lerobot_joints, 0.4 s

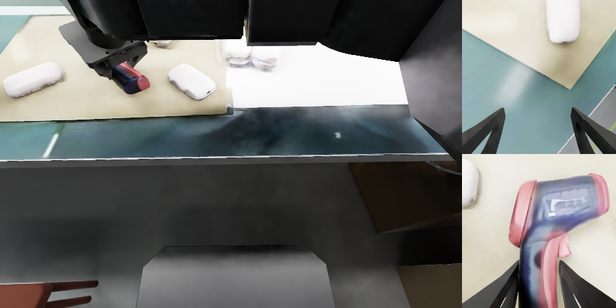R joints -87 -12 91 -78 -88 -45 63, 555 227 25, 29 31 -91, 71 -71 -1, 43. L joints 118 -76 -116 65 104 -67 -85, 501 522 107, 14 -21 -97, -83 -56 0, 73. Torso joints 200. Base. Camera 219 23 279, 50 -2 -86, -1 -100 1
{"right_j1.pos": -86.5, "right_j2.pos": -11.8, "right_j3.pos": 90.8, "right_j4.pos": -78.4, "right_j5.pos": -88.3, "right_j6.pos": -45.2, "right_j7.pos": 63.4, "right_grip.pos": 43, "left_j1.pos": 117.6, "left_j2.pos": -75.7, "left_j3.pos": -116.2, "left_j4.pos": 65.3, "left_j5.pos": 104.0, "left_j6.pos": -67.4, "left_j7.pos": -84.6, "left_grip.pos": 73, "t1.pos": 200.0, "forward.pos": 0.0, "left.pos": 0.0, "turn_left.pos": 0.0}

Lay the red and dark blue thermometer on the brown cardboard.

{"right_j1.pos": -86.5, "right_j2.pos": -12.1, "right_j3.pos": 90.9, "right_j4.pos": -78.2, "right_j5.pos": -88.2, "right_j6.pos": -45.1, "right_j7.pos": 63.3, "right_grip.pos": 0, "left_j1.pos": 117.6, "left_j2.pos": -75.7, "left_j3.pos": -116.2, "left_j4.pos": 65.3, "left_j5.pos": 104.0, "left_j6.pos": -67.4, "left_j7.pos": -84.6, "left_grip.pos": 74, "t1.pos": 200.0, "forward.pos": 0.0, "left.pos": -0.1, "turn_left.pos": -0.2}
